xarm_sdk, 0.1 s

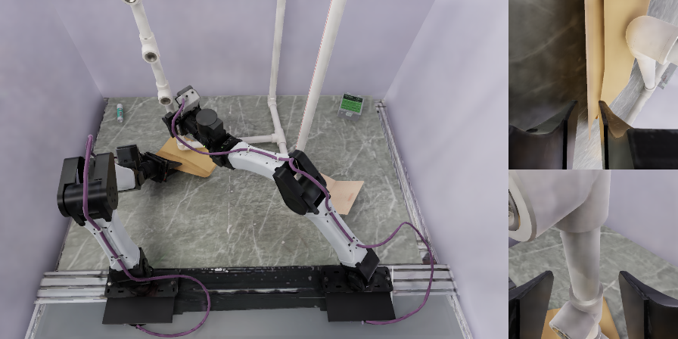R 473 235 211, 70 71 4, 71 -70 0, 61. L 390 253 27, 67 -40 -62, 55 -29 78, 20. Camera -183 12 944, 52 -3 -85, -2 -100 2
right.set_servo_cartesian([473.1, 235.4, 211.1, 4.7, -87.4, -139.4])
right.set_gripper_position(609)
left.set_servo_cartesian([390.0, 252.9, 26.5, 128.6, 1.6, 60.3])
left.set_gripper_position(198)

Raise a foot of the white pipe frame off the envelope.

right.set_servo_cartesian([476.0, 240.8, 215.0, 3.0, -86.9, -138.1])
right.set_gripper_position(607)
left.set_servo_cartesian([394.9, 248.6, 25.8, 127.7, 1.1, 60.1])
left.set_gripper_position(201)
